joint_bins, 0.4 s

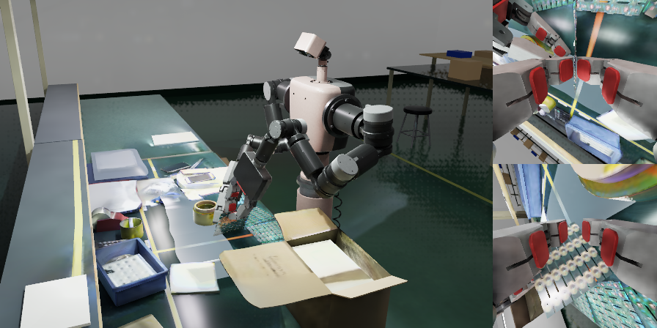R joints -94 112 -154 93 -25 -58 -78, 468 94 36, 53 61 -59, -39 -43 -81, 33. L joints 6 63 138 104 94 101 95, 438 157 102, 25 -41 -88, -13 88 -45, 7. Camera 908 1615 865, -32 -88 -34, -94 34 0

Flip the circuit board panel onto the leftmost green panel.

134 121 118 172 141 82 118 159 98 150 124 136 102 188 71 15
